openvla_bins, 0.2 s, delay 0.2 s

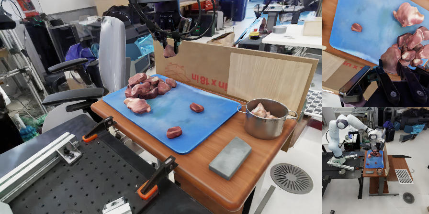R 33 -183 614, 11 84 53, -91 -12 39, 32. Camera 358, -11 -84 -54

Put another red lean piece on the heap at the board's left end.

125 131 144 128 128 128 1
